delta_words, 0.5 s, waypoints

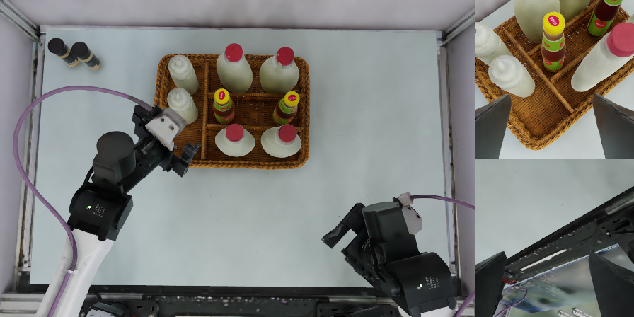R 220 787 -108, -4 99 11, 74 11 -66, 84. L -117 764 138, 57 48 67, 76 -1 -65, 84. Camera 1008, 0 99 11, 100 0 0

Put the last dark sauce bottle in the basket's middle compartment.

R tipaway 0 open 1 L left 61 up 12 near 78 tipnear 4 ccw 13 tipleft 2 open 1
